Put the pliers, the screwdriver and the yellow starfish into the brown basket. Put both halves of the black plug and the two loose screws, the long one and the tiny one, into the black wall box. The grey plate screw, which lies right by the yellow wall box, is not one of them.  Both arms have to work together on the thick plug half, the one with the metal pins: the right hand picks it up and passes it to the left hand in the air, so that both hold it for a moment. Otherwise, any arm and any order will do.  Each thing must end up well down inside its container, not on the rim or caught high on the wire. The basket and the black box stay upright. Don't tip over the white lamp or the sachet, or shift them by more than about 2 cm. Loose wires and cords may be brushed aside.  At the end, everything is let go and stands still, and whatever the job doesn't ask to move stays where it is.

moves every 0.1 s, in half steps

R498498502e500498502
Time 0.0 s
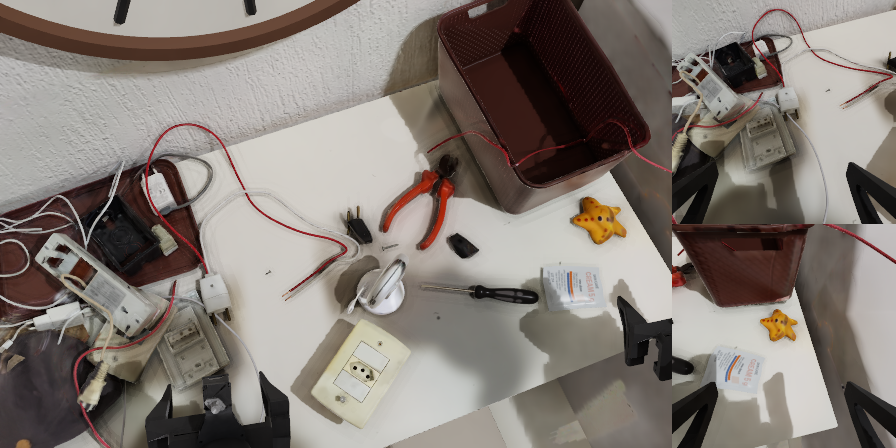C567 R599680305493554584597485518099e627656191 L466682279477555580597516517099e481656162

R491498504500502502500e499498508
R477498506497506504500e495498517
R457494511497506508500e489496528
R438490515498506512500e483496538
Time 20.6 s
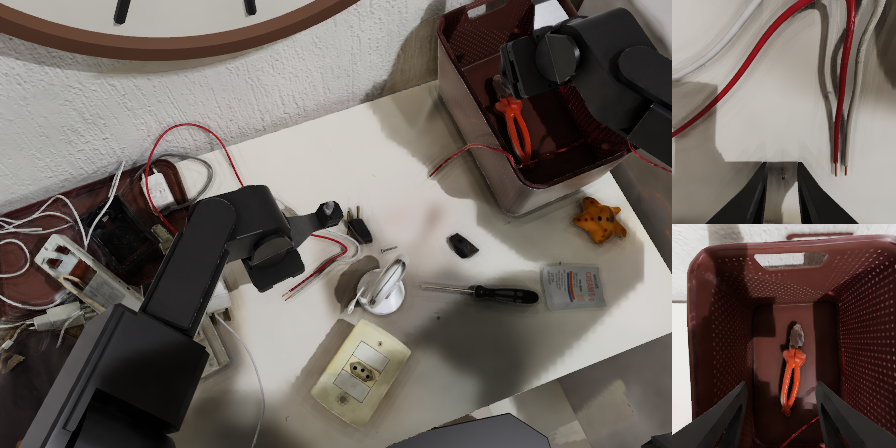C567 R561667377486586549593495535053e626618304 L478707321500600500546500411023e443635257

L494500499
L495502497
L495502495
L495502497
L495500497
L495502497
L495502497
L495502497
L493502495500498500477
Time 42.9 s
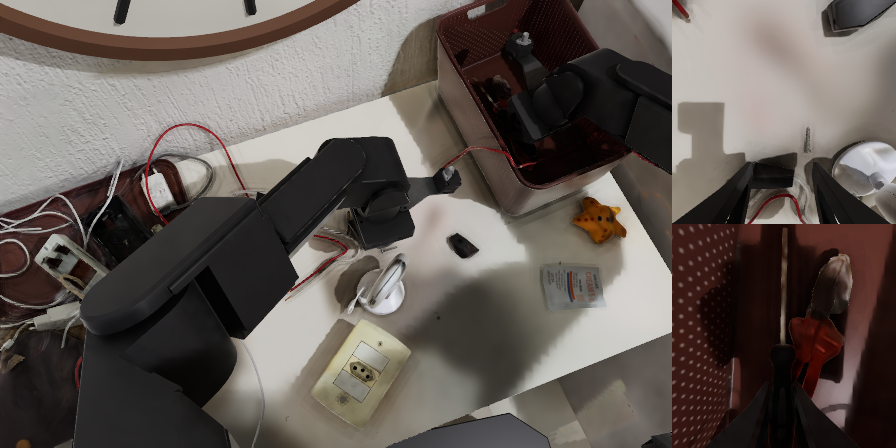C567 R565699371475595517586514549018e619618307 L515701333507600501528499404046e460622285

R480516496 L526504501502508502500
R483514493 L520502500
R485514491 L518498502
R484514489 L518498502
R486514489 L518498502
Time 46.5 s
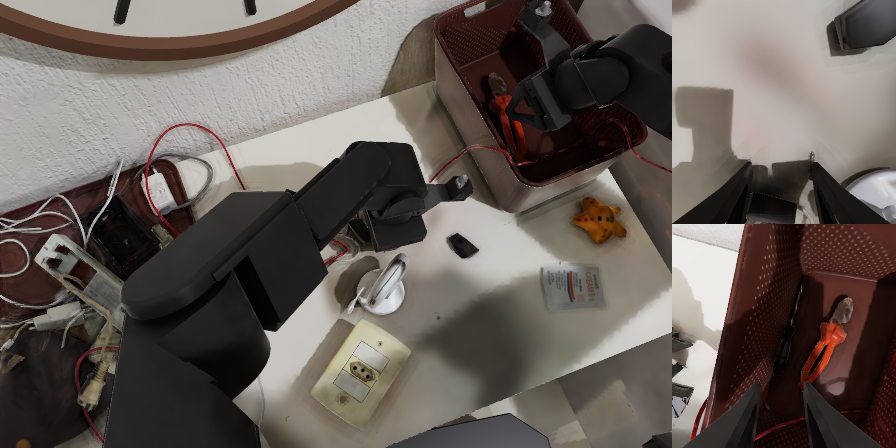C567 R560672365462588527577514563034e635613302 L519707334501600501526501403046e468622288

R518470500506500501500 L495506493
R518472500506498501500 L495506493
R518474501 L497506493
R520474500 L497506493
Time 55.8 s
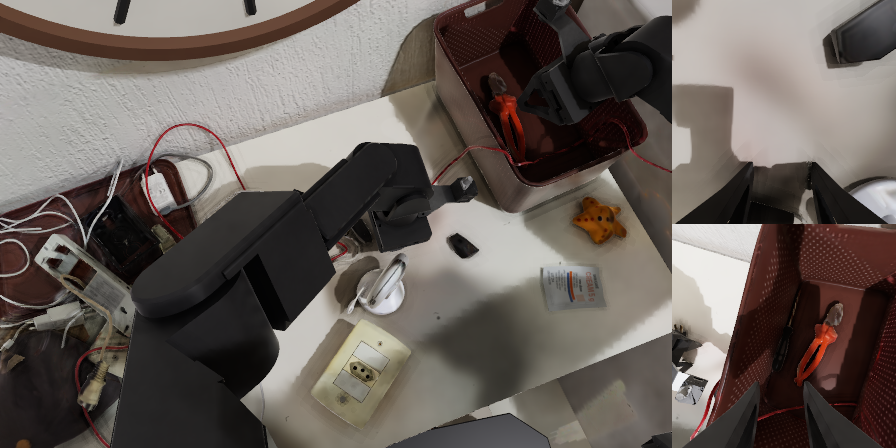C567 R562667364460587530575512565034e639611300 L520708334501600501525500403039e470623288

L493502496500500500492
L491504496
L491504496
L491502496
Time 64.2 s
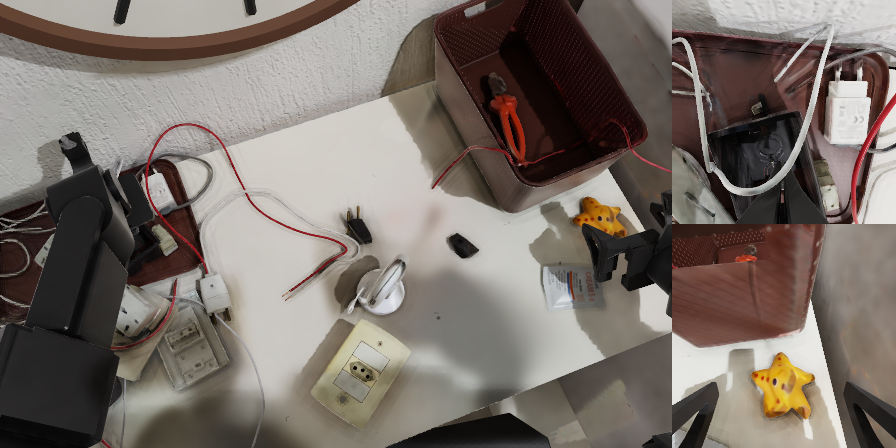C567 R596694335475553581595499530098e657625259 L427698334489597523589499546002e430629249

R498524502497506504500 L497528485494498499499
R494518501 L499522485494498499498
R490514498 L496516487
R490510498 L498508491
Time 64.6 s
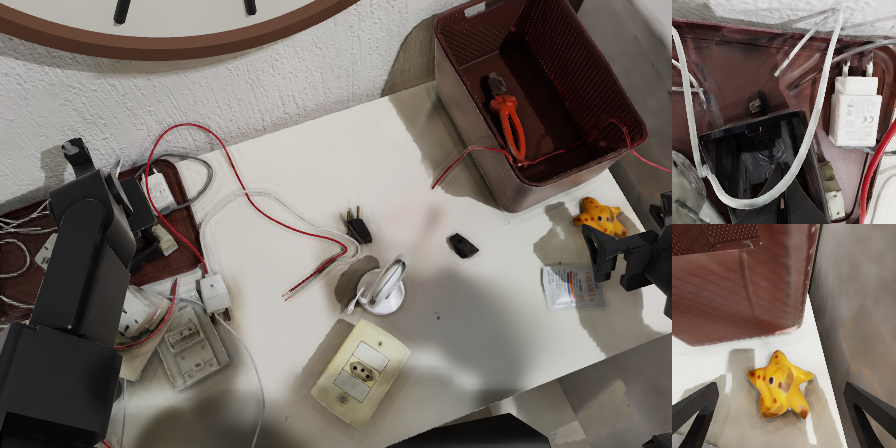C567 R597695336476553582596499528098e656626259 L427700333490597522588499547002e431629250

R492510498 L496508491
R490510498 L498508491
R492510498 L498508491
R490506498 L498508491
R496502499 L499506494
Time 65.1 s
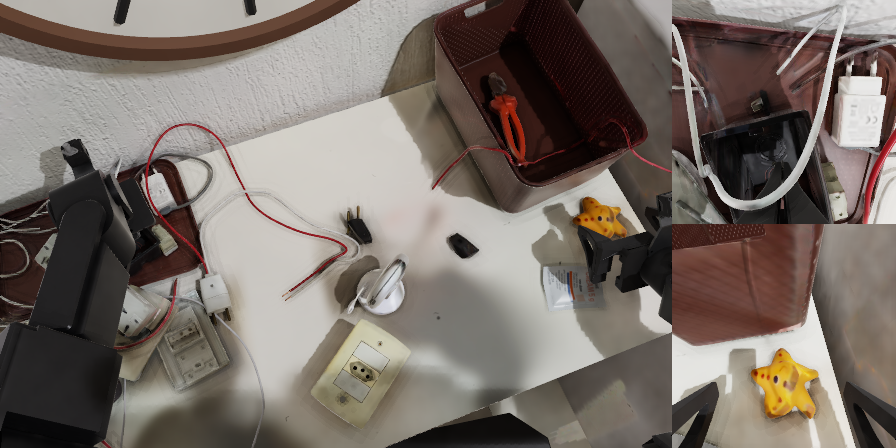C567 R596696335476553581596501528098e655627259 L427701333490597521588499547002e431629250

L499504494
L499502496
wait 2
R496508520500502500500 L498500500500500500514
R495516538502506500500 L498500500500500500510
R492518549502506500500 L498500500500500500507
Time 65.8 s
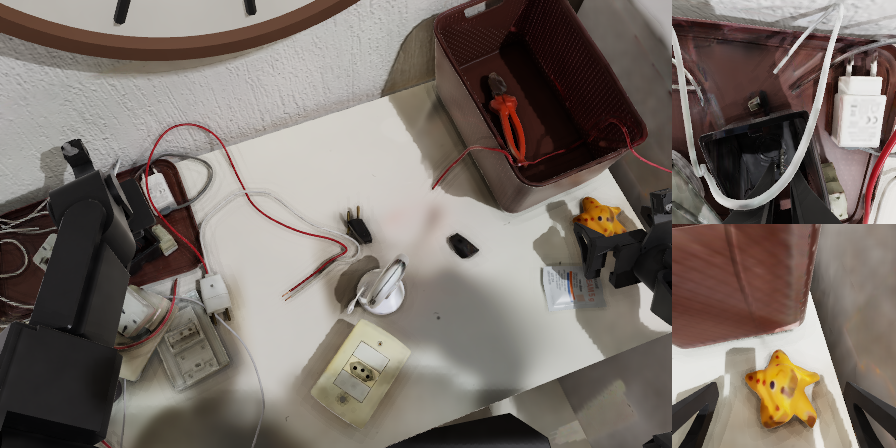C567 R595700338478553582597501525098e653629260 L427701333490597521588499547011e431629250

R493516547502506500500
R501516539 L500478500502500502500
R501520529 L500456500
R500516518 L501434504506504503500
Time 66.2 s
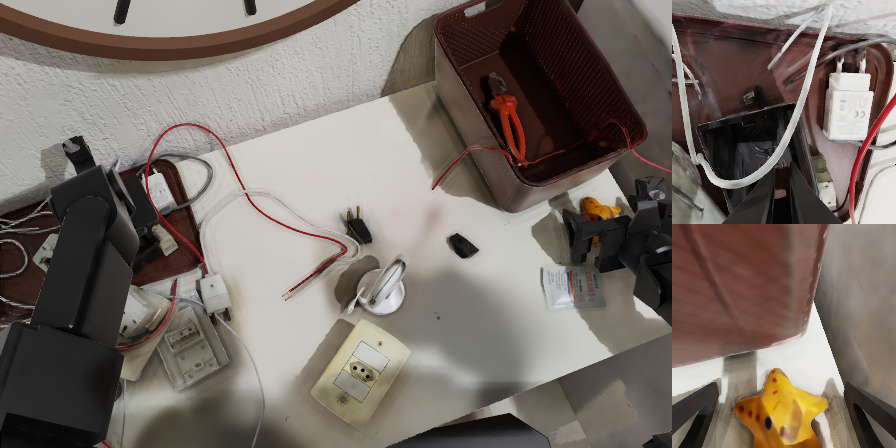C567 R594704344480553582597501523098e648632263 L429697333491597521588498548011e430629249

R501510515 L491430502509504506500
R500506510 L482436497507502507500
R498500510 L489460494503502505500
R497498507 L491480494
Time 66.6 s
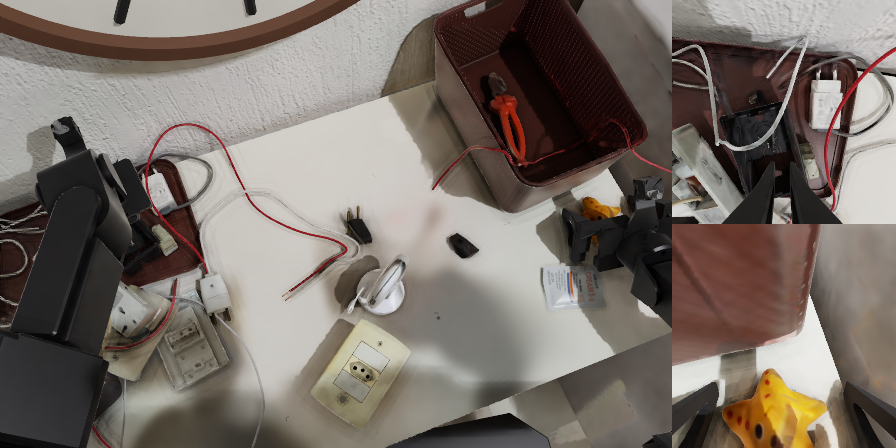C567 R595706345481553582598501522098e647633264 L430688334490597524588497547011e427627248

R495500505 L487492491
R495500507 L483494491
R493500507 L483494491
R493502505500500500460 L483494491
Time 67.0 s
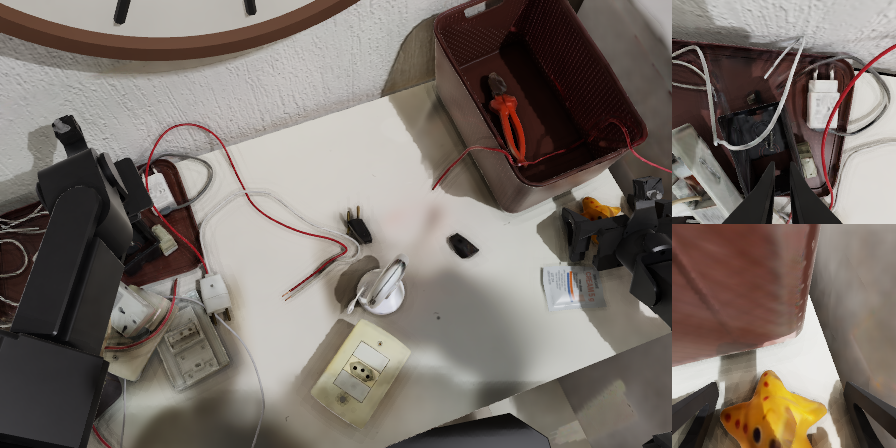C567 R595706346481552583598500522091e647634264 L430688334490596524589497546011e427627248

R495504503500500500460 L483496491
R491504502500498500460 L487496493
R490502500500498500460 L494496497
R491494496498498500460
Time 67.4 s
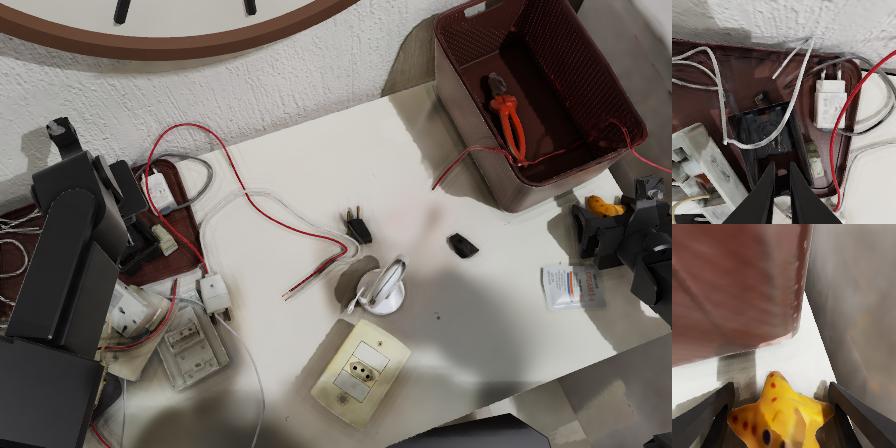C567 R596706346482552583598500521073e647634264 L428688333489596524589499547011e427627247

R491486492498498500460
R491486492
R496482491
R500482490
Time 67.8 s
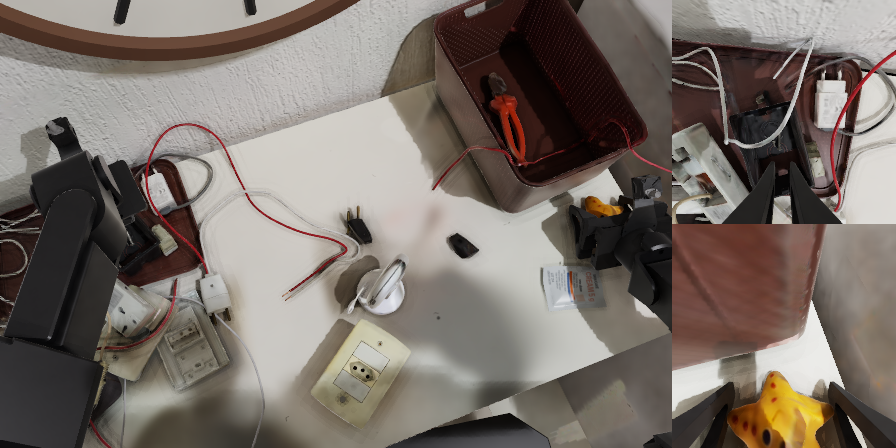C567 R594705345481553583598501521073e647634264 L428688333489596524588499547011e427626247

R500480490
R505476493
R511474494
R515478495
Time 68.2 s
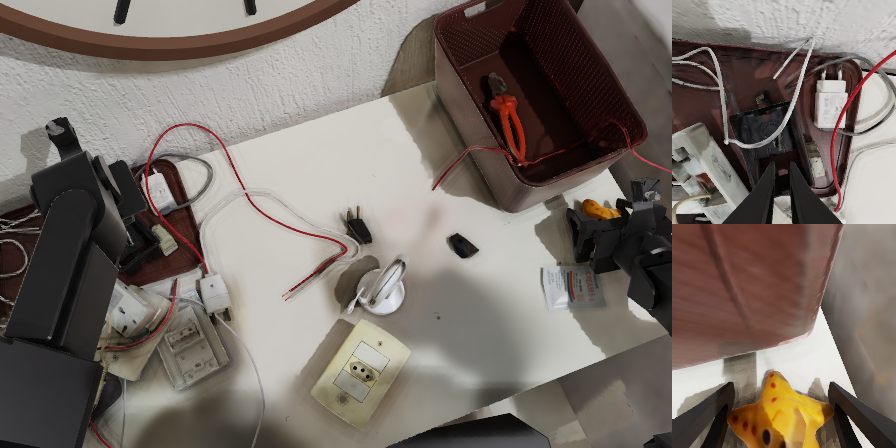C567 R593703343480554582598502522073e648633263 L428688333489596524588499547011e427626247

R515484499
R512488500
R512488502
R512488500
R512488500
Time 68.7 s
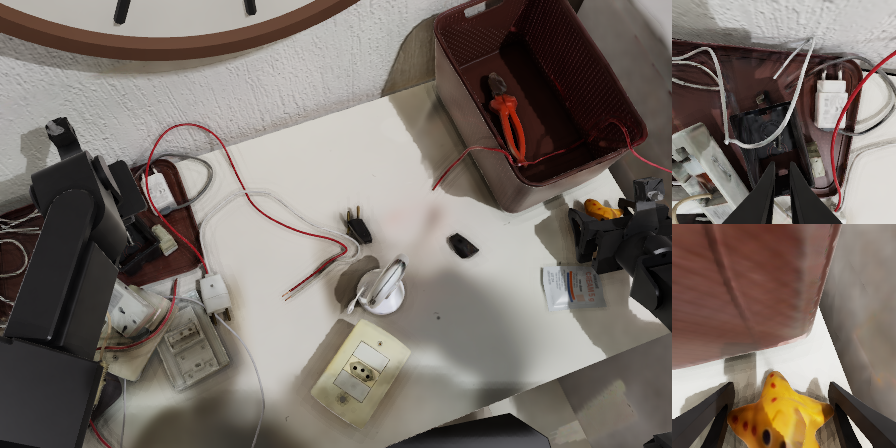C567 R593702343480553582597502522073e649633262 L428688333488596524588499547011e427626247

R512492500
R506496501
hold
hold
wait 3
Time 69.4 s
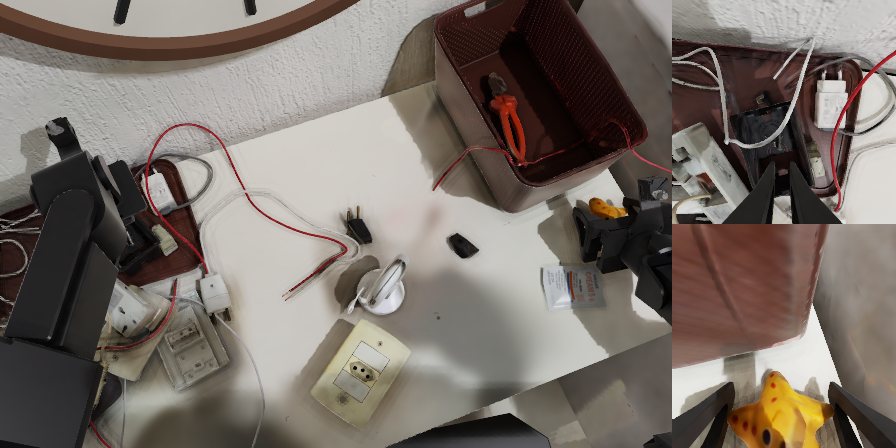C567 R594702343480553582597501522073e649632262 L428688333488596524588499547011e427626247

R500502478500498500490 L527498499500516502534
R501504453500496502490 L555496499500532502534
R502510429498494502490 L570496497498540502520
R500508425498492502490 L574500496498542502500
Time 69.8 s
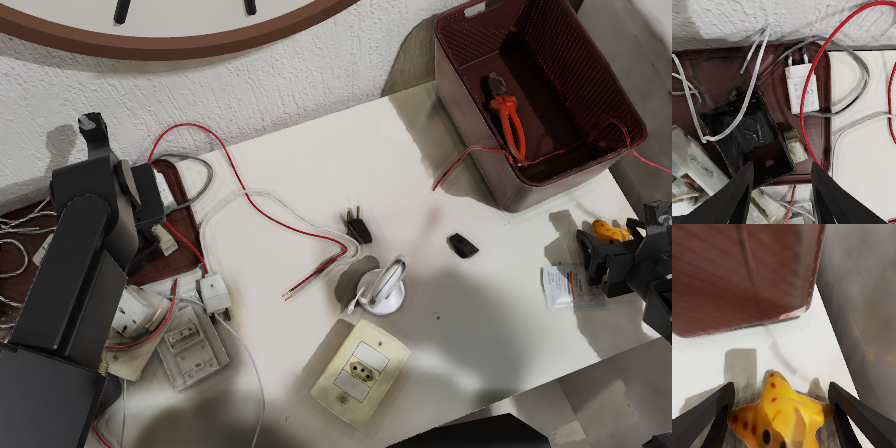C567 R595703333478554582597502525073e652631258 L437686333493596526596500528044e426626246

R495502452500494502490 L545500499498526502500
R487482461496498501490 L545500497498526502500
R480462457494500501490 L557500499497536504500
R468438467492500500490 L569498499499540504500
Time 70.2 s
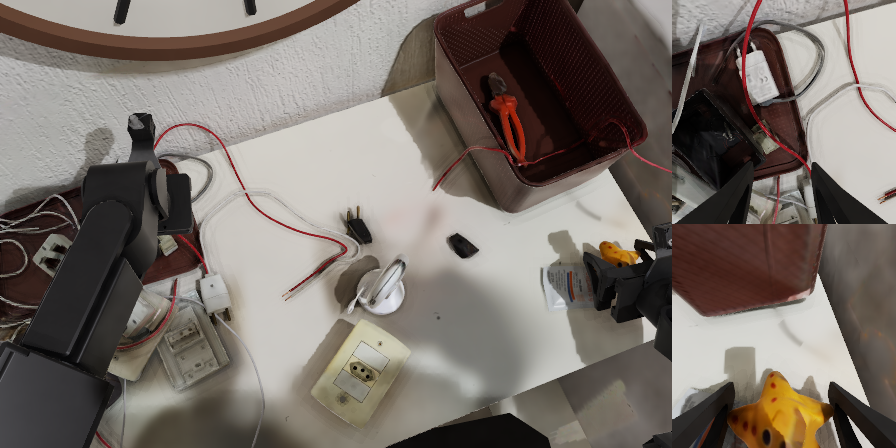C567 R595699325480558579597501524073e656628254 L447687332497597526600501506044e426626246

R463430489490502498490 L569494503500540502500
R464442507 L546494505500526500500
R463438521501500504490 L543490510502524502500
R473436523494506499490 L556486515504534503500
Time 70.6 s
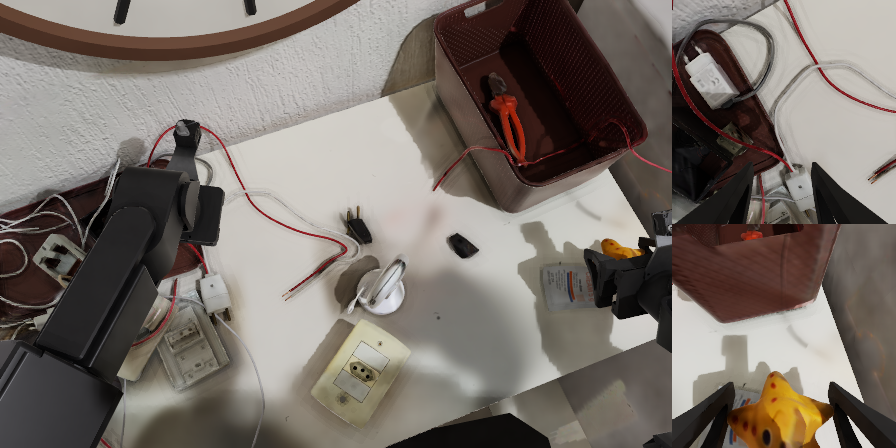C567 R591690324484564575598500521073e656627256 L456688330502597524599502485044e426625247

R471442523 L548488515504526501500
R466438528502502502490 L550488516502526500500
R475442526493506497490 L562490514502534502500
R464444528 L550490516504524501500
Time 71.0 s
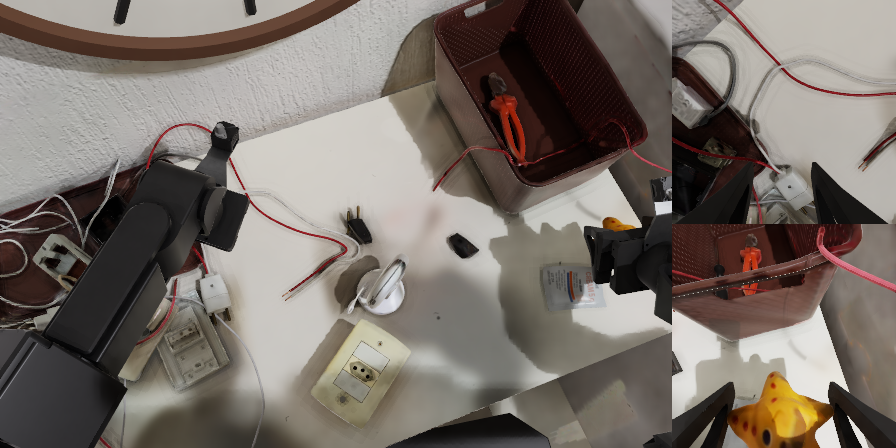C567 R588681327489568573599498517073e655626261 L462687330504597524595504468044e426624250

R461442531502498502490 L562490516502528498500
R466450528490502498490 L577492515502538498500
R463450534 L565490521504526499500
R461448543502498502490 L561490520502526498500
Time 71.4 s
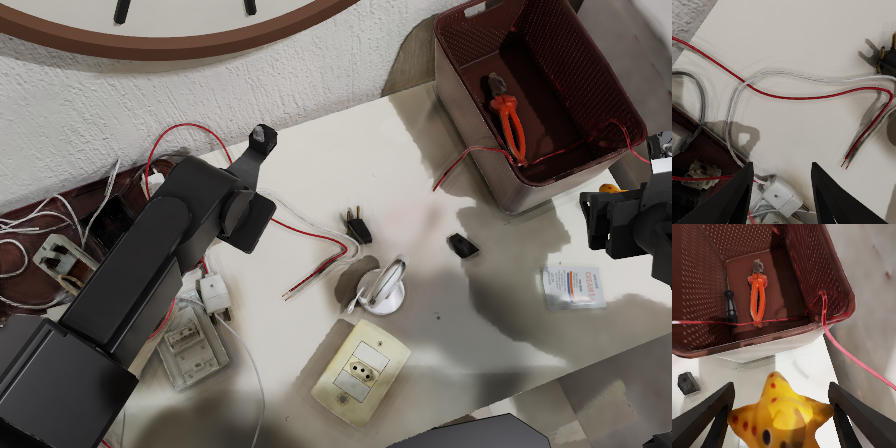C567 R584671333491571570599497516073e653624271 L472687330508597523586504450044e428624254

R462458537492500498490 L570492516502536500500
R460458539 L559492520504526501500
R454462546499496504490 L562494518502526498500
R453474544490496500490 L565498513502534500500
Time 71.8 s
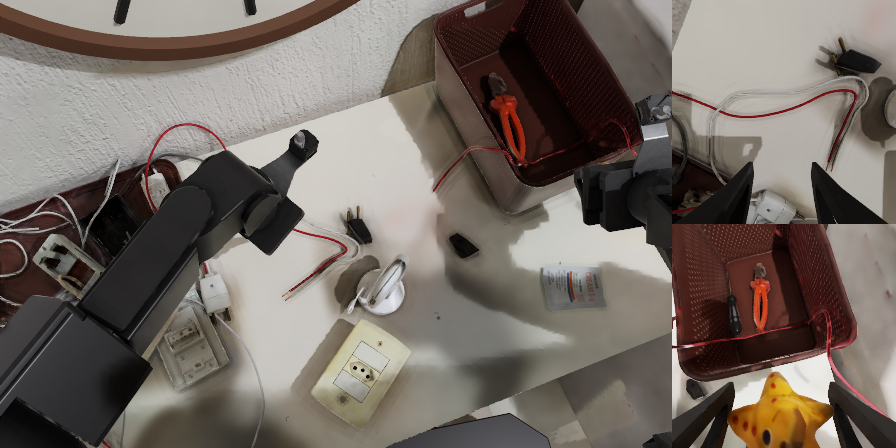C567 R581665339492575566598495517073e650621279 L481687330512597521574505433044e430623258

R456468548 L554496517502524500500
R461476554500496500490 L560494518502526500500
R461490554490492498490 L562498514502534500500
R465482552 L554496517502524500500
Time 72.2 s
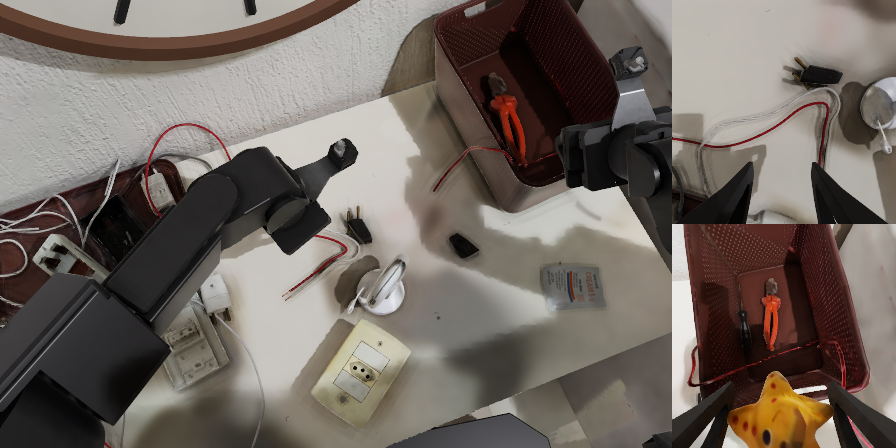C567 R575659348491577563598495521073e645618288 L490687331516597519560506420044e433622264

R465482556498496502490 L558494517502524500500
R460496557492492498490 L562498514502534500500
R465492556 L552496516502524500500
R465496556496496501490 L556494517502526500500
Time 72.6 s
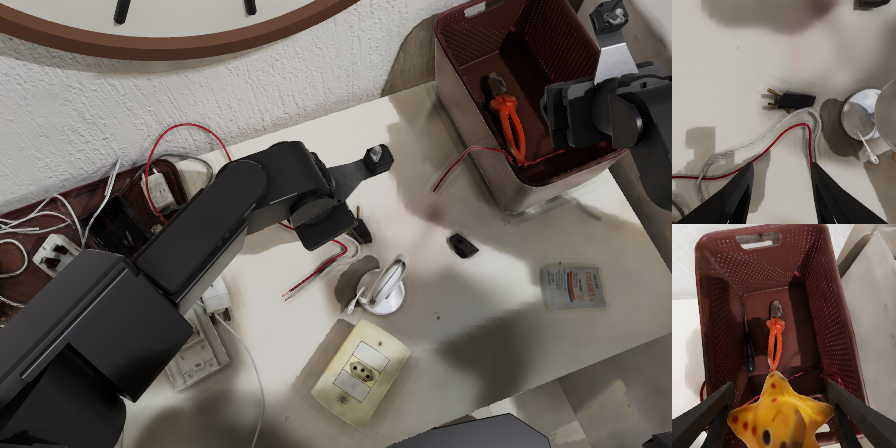C567 R570657358489578561597494525073e641616295 L499687331519597517544506411044e437621269

R462510558488490498490 L560498514502534502500
R471500555496496499490 L552496516502524502500
R468504557496498501490 L558494515504526501500
R465526556490492498490 L559500511504534501500
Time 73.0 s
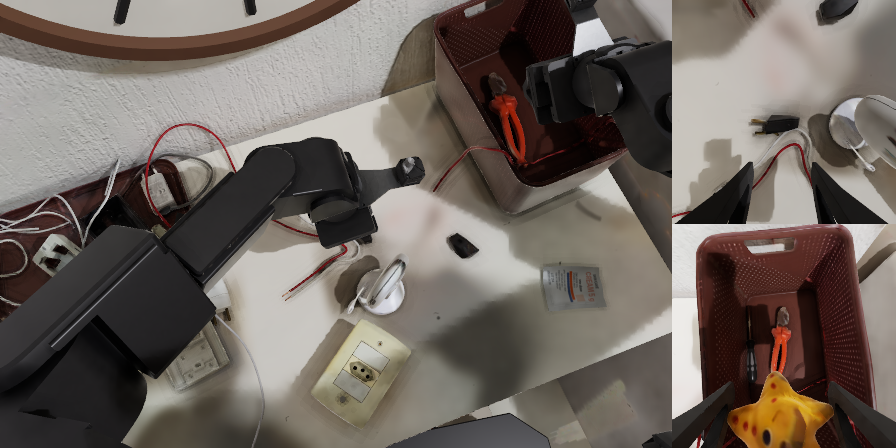C567 R567660367487582556595493531073e636615300 L507688331522597513525508404044e442620275

R470516551494496499490 L551498512502524500500
R475522546496496501490 L556496515502524502500
R475546546494494499490 L559502510502534502500
R483538537494500499490 L551498512502524502500e544494535
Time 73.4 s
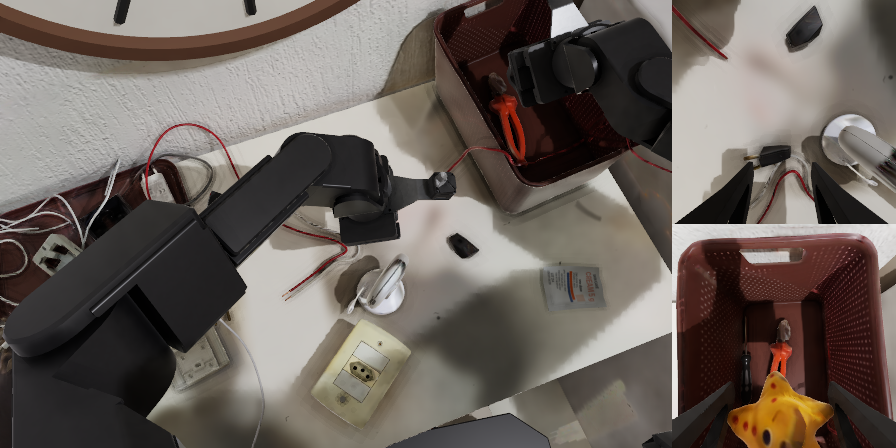C567 R565665375487583554593492535073e631615303 L515690331523597510508508401044e448619281

R478542528494498501490 L555496513502526502500e548492534
R482554529496494501490 L559504510502534500500
R488548522494500499490 L552498516502522500500
R486550518494500501490 L555496513504524503500
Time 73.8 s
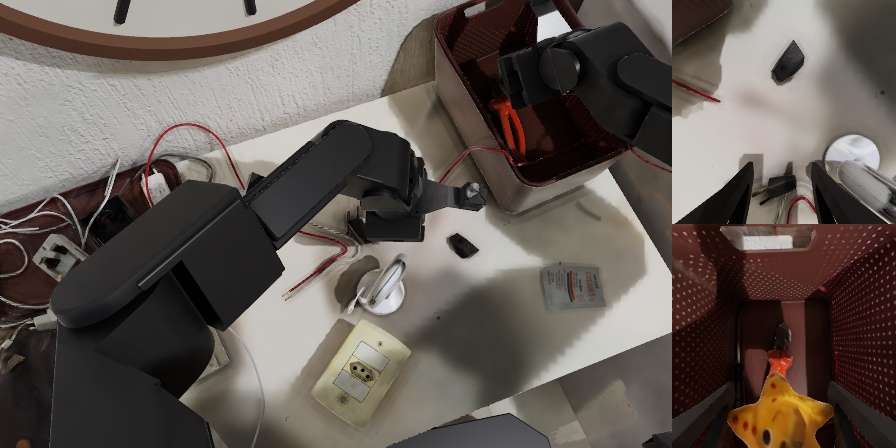C567 R564675380486585551592493538073e626616305 L525691331525597506488509401044e457618286

R482558519495496503490 L558506505504534503500
R487550514 L548504505502524502500
R488550510 L552500506502522502500
R484550511496498501490 L544506505502526502500
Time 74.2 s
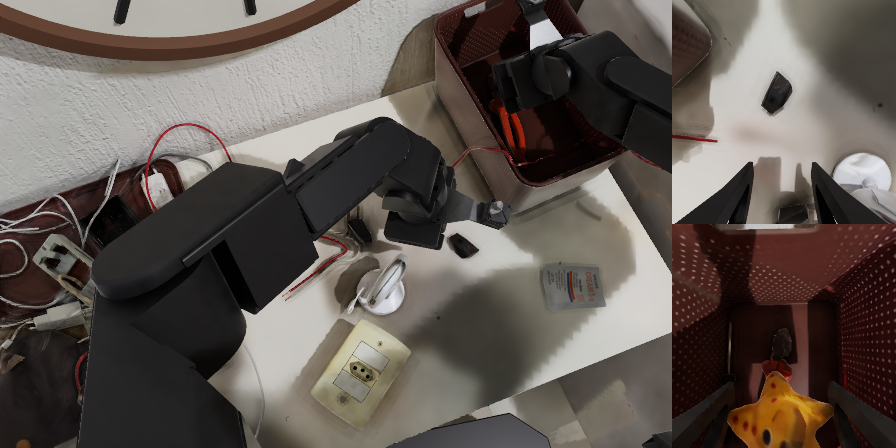C567 R565682383485585551592493539073e623618306 L532693330526597503473510404044e463616290

R484556507494498501490 L548508505502526502500
R483536503 L535498509504516503500
R485528503 L525498507503512505500
R483528505496498501490 L523502507501514504500
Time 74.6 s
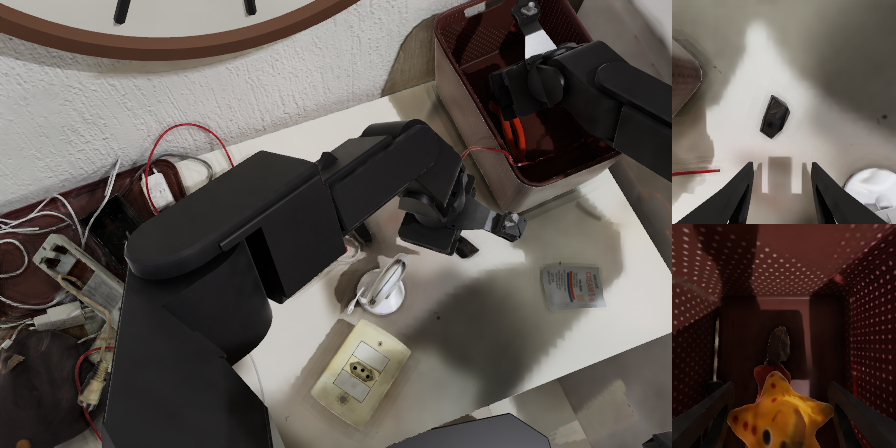C567 R566690385485586549591493540073e619619307 L538696329525597499460510409044e471615294

R479530502 L529502506502514502500
R477524502 L531498508504512503500
R477516504 L521498508504510503500
R477514504 L518498510504510503500
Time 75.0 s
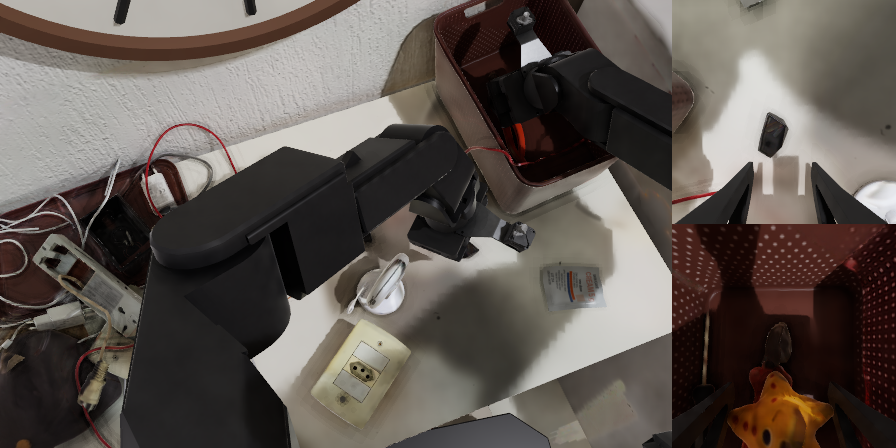C567 R566694385486586548591493540073e616620307 L541698328525597498455510411044e475614295

R477514504 L521496508504510503500
R475514505497498504490 L525494509504510503500
R477514502 L520492510504510503500
R482512499 L514490513504506503500
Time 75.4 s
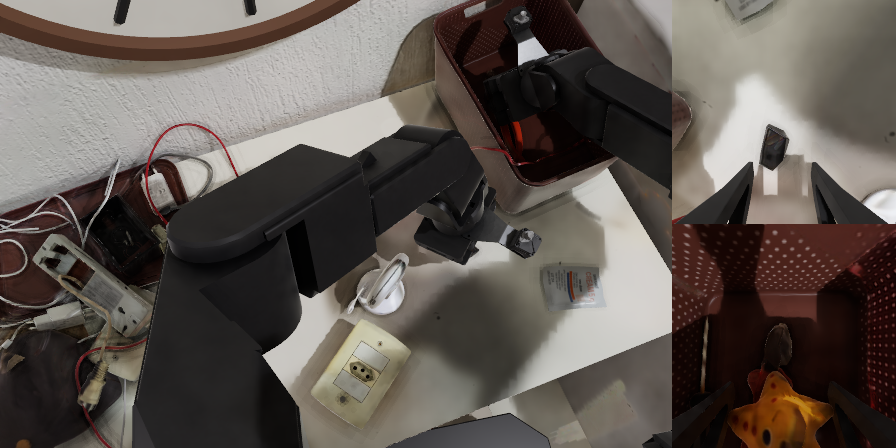C567 R565696387484586548591494541073e614620308 L543700327525597497450510414044e478614296

R482510497 L509490514
R484510497 L508490512
R483510495 L508490512
R483510495 L510490510
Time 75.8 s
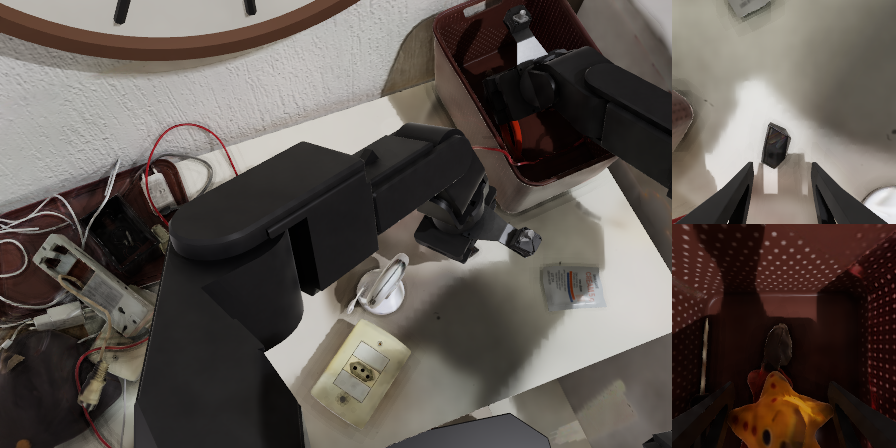C567 R565696387484586548591494541073e614620308 L544699328524597497449510414044e479613297

R485508493 L508490510
R485508493 L505494505
R485508493
R487508493
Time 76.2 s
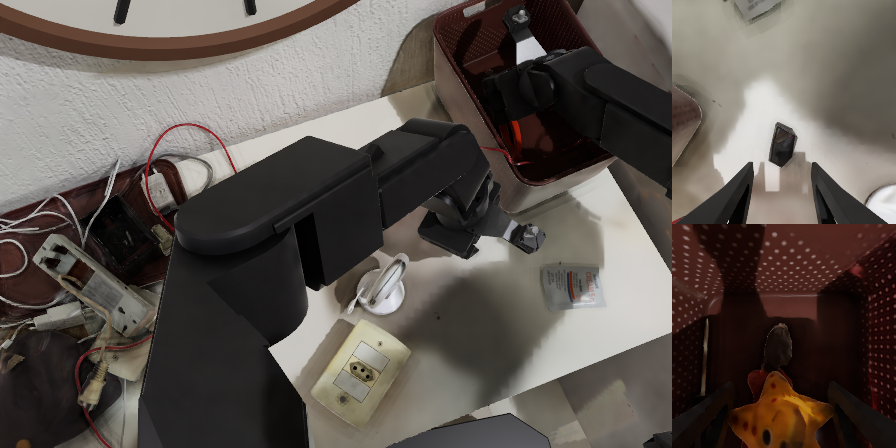C567 R564696387484586548591494540073e613620308 L544698329523597498449510415044e480612297

R487508493
R487508493
R487508493
R487508493
R489508494
R489508494
R489508494
R489508494
R489508494
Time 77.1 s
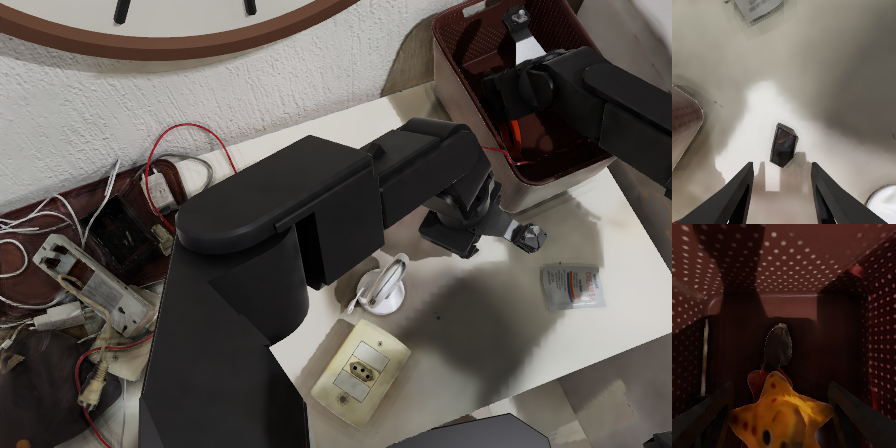C567 R564696387484586548591494540073e613620308 L545698329523597498449511415044e480612297

R485506491498498500514 L504512499500496500500
R483508491498498500513 L508526500500490500500
R483506491498498500512 L508534491498492500500
R485502495 L505538485496494501500
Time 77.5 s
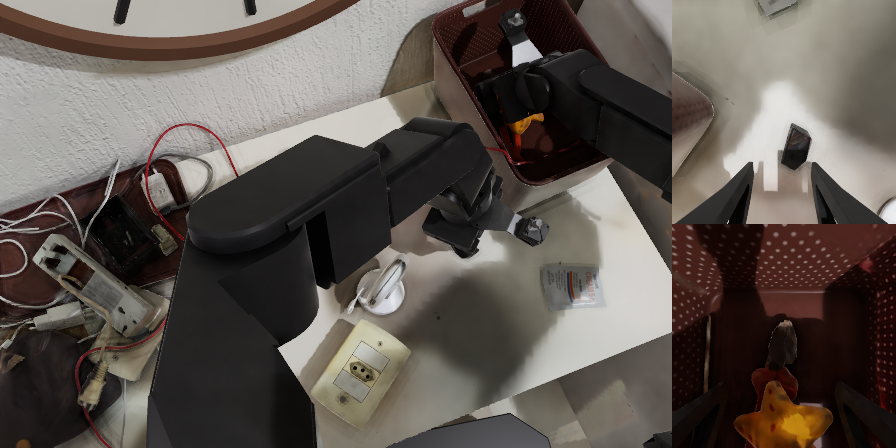C567 R564697386485587548591494541084e613620308 L546700332524597501453512413044e482612297

R487482491 L500540480
R486462487502500502500 L501534482
R481434484505498505500 L501526484
R495418485506500503500 L501522484
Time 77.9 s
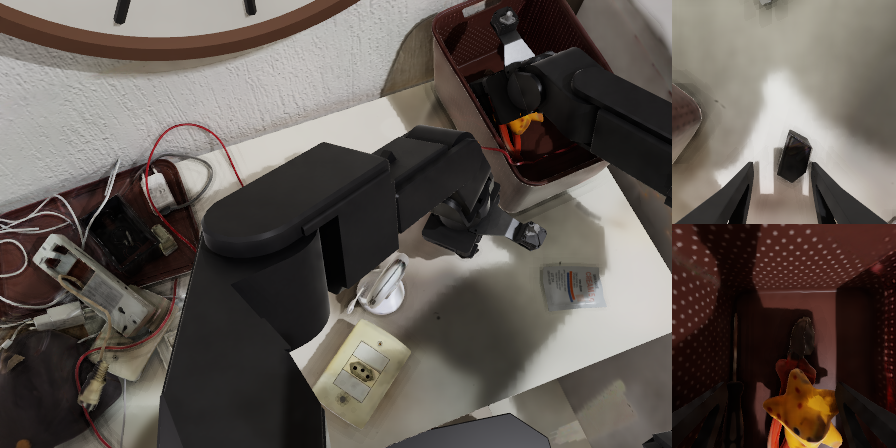C567 R560693383485587546591495540084e614620308 L546703331523597501454512412044e485613297

R509438498506500501500 L499518484
R501436496507500503500 L500518482
R496428489506502501500 L501520482
R496422491507500503500 L501520482
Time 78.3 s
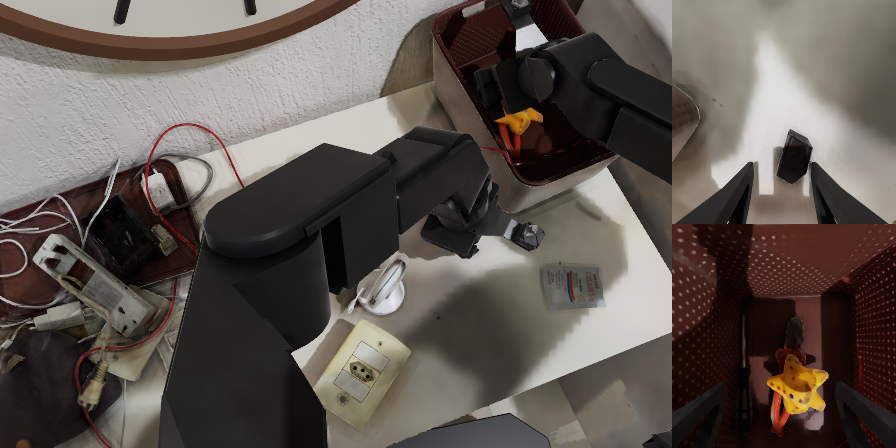C567 R560682380486587547592494538084e620618306 L546704332523597501454512412044e485614297

R500420492509500504500 L501520482496500499460
R500414492510502502500 L501520482496500499460
R499418494508500502500 L501520484498500502470
R498444502507498503500 L500518482498500502490
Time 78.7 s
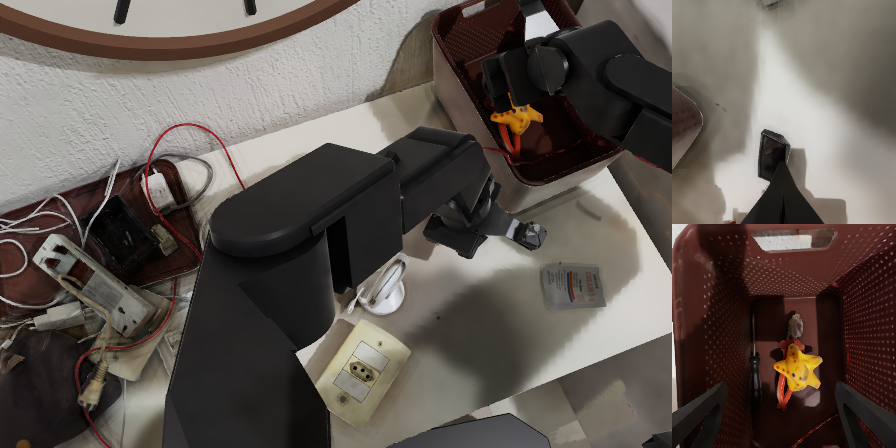C567 R560671376486586548593494536084e625616306 L547704332524597501454512412000e486613297

R502462511508498502500 L494520478
R510478510 L494510478
R512480511 L492498478
R512480512 L496480481
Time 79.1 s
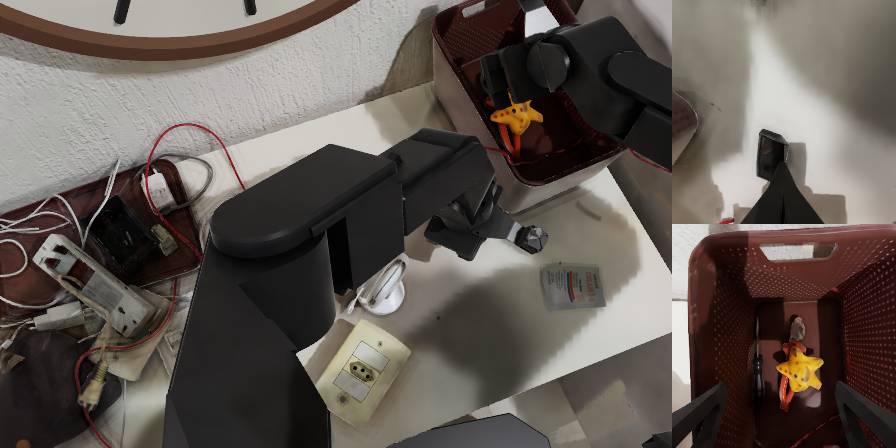C567 R559669376485586549593495537084e625616306 L546704331521598501452511413000e486614297

R510478512 L492472486495498495500
R506482509 L491474496
R501488504 L489474502
R500496500 L492474500
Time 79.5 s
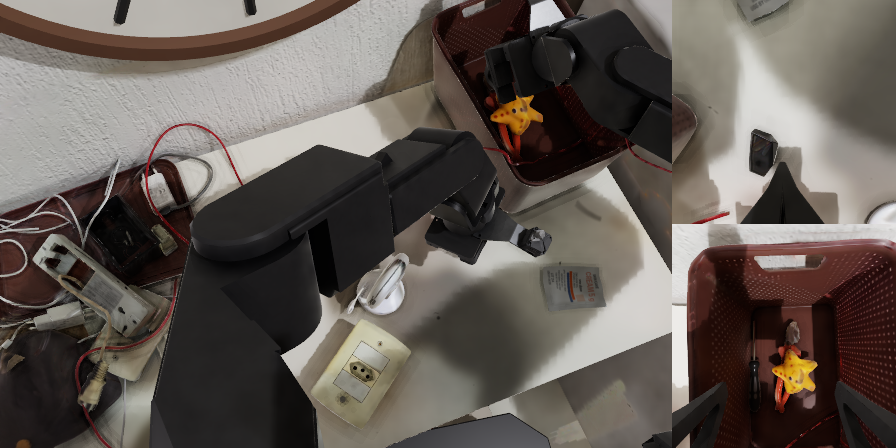C567 R560667377485585551593494537084e626615306 L546701328522598499452509413000e483614296

L491474504
L489474506
L488474510
L489472512
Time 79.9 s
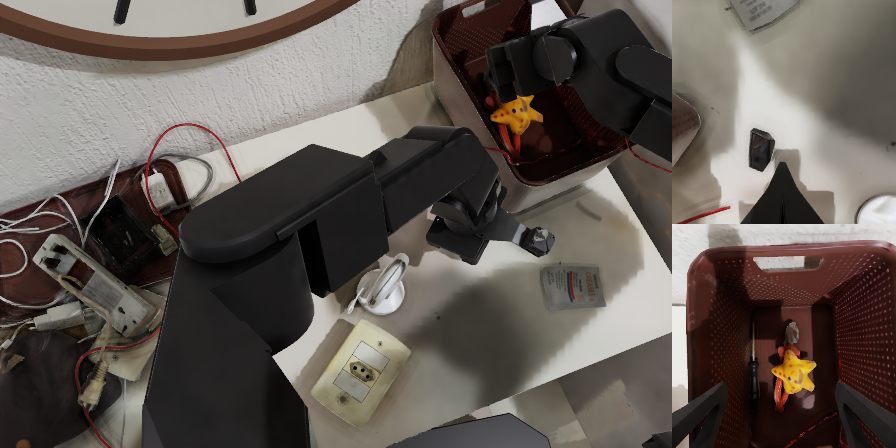C567 R560667377485585551593494537084e626615306 L546698327522598498452509413000e480614296

L489470512
L489476512
L488482512
L488488512
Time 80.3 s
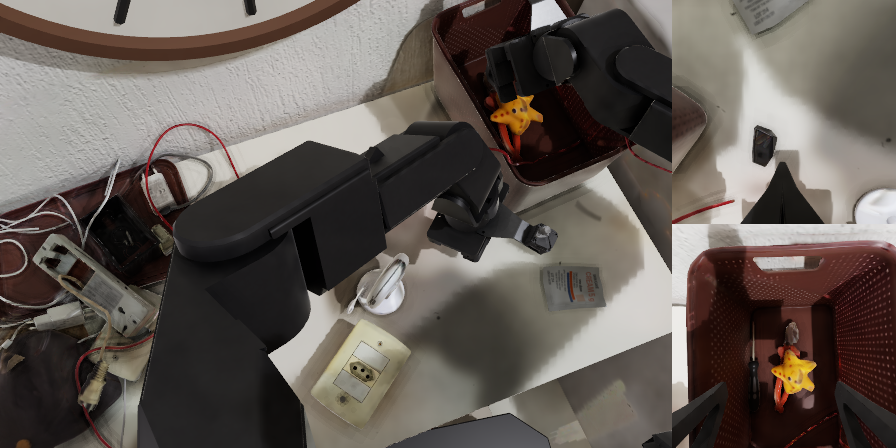C567 R560667378485585551593494537084e626615306 L546696327522597498452509413000e479613296

L488488512
L488488512
L488488512
L490490508
L497494504
